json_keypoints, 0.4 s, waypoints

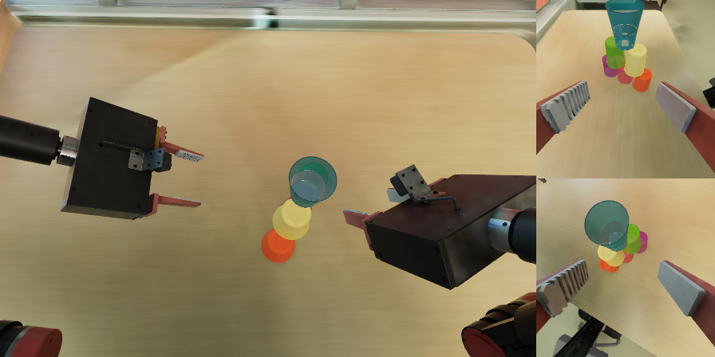R 391 -103 301, 36 30 -89, 43 -89 -13, 70. L 453 158 245, 0 -77 -64, -100 1 -1, 70. Camera 297 60 682, 34 -5 -94, -2 -100 4
{"right": {"points": [348.7, -138.8, 407.4, 372.2, -62.8, 307.0, 410.6, -142.8, 295.3]}, "left": {"points": [452.5, 250.2, 321.1, 407.7, 158.0, 244.3, 497.4, 157.5, 244.9]}}

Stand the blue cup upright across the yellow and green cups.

{"done": true}
